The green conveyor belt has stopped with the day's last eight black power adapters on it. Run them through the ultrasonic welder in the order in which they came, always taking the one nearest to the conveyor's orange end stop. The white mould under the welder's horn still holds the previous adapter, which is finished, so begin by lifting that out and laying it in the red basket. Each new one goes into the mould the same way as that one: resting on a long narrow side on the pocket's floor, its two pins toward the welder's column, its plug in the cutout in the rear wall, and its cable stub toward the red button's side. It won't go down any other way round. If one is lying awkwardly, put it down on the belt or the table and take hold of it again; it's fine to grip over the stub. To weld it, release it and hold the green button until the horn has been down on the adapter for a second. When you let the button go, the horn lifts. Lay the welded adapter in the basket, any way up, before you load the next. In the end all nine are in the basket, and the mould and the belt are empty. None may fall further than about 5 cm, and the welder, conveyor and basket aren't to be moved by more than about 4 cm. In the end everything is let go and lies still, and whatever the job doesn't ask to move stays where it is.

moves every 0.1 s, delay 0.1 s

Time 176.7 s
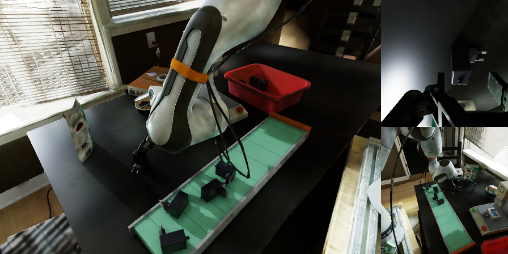C536 R458616376451585519466501406058e552481345

R506498504498504500500
R505498502499503500500
R504499501
R503498499
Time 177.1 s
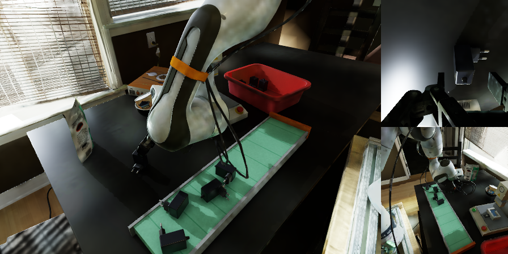C536 R458616378451585520463500407058e552481346

R502498498
R502498498
R502498499
R502498499
R502498499
R502498499
R501498499
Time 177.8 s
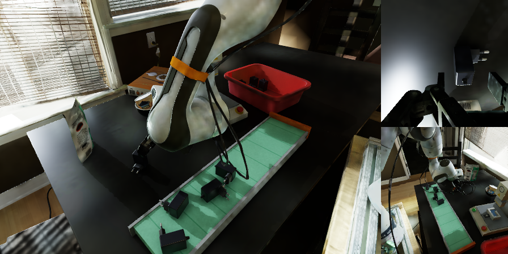C536 R459616378451585520463500407058e552481346

R501498500
hold
hold
hold
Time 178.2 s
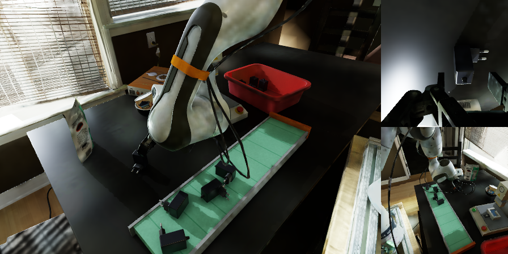C536 R459616377451585520463500407058e552481346

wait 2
R498503500
R497506501
R493513502
R490520503
R486527504500499500500
R482532506
R481530506
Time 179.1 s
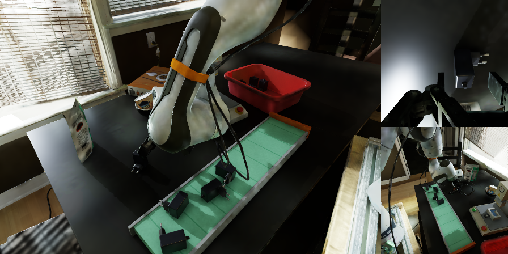C536 R459620377452586519462499407058e551483346

R482525507
R484518506
R486513505502497501500
R488510505502497501500
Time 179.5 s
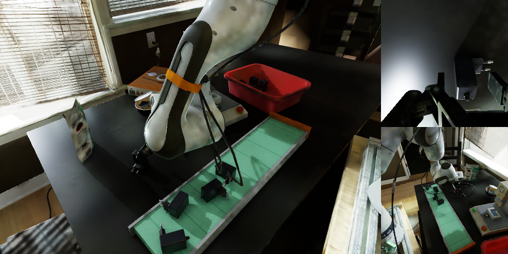C536 R457623378452586519462499408058e549487347

R490508504502497501500
R491508504502497501500
R491508504502497501500
R492508504502497501460
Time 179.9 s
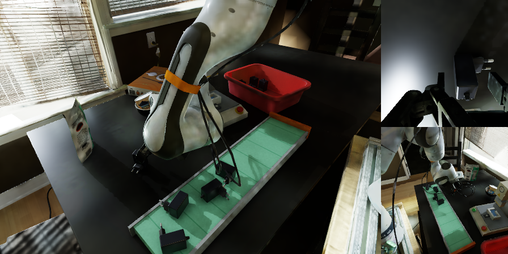C536 R456624378451585519463499407058e548488348

R495507504501498500460
R497504504501499500460
R499501503500500500460
R500498502500500500463
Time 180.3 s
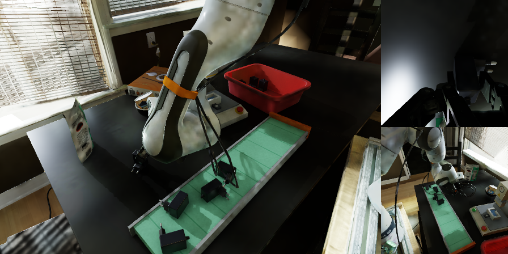C536 R454626379451585519464500407028e547490348

R501498500500500500472
R501495499500500500472
R501491499500500500472
R503483500499501500490
R504474502498502500490
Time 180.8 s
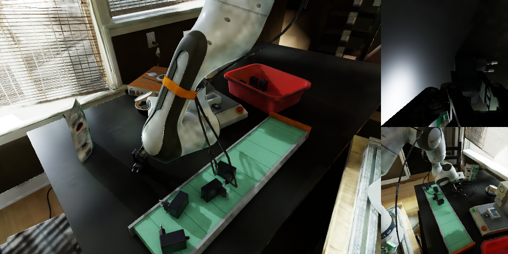C536 R453625380450585519464500407028e548489349

R515470511491508499490
R526468519484514498490
R547471525475521497490
R563473528469526496490
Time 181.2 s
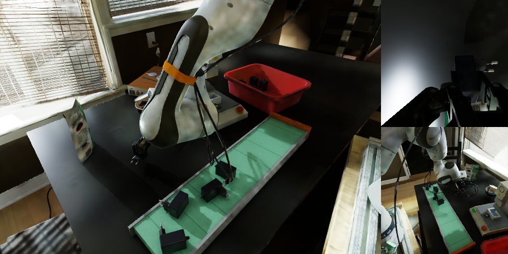C536 R456620386452586516456492411028e553485353

R576476525466528496490
R583477521466529496490
R587477514466529496490e572459524
R589478509467528497490e571461516
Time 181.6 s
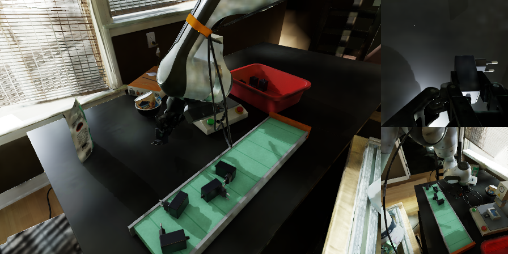C536 R477615400456590501433468433028e570476364

R590478508467528497490
R591478509467528496490
R587477512467529496490
R582475514468529496490
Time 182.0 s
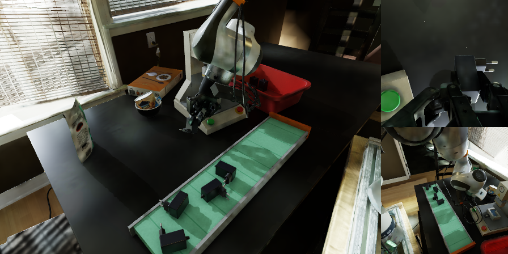C536 R507612410456588482417452470028e590469370

R576474520468530496490
R570474525467530496490
R559473533466531497490
R550474541465531497490
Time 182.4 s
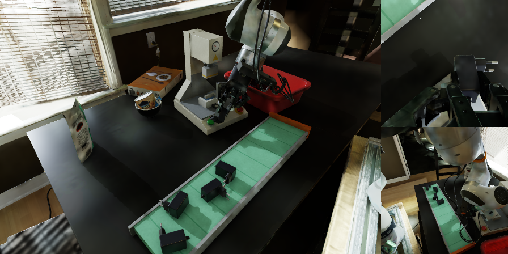C536 R530607421451581469413452511028e601467372

R537476548465531497490
R526481554464531497490
R509489557463530497490
R496494559462530497490
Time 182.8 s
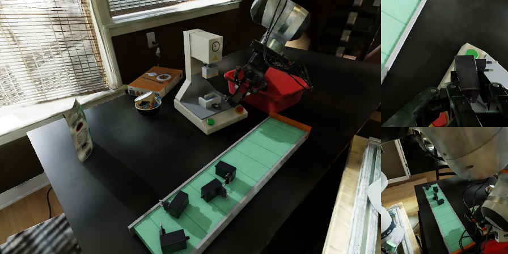C536 R541600436442572462421462547028e606472378

R478500559463529497490
R465503558464528498490
R453505550468525499490
R447506543471521500490
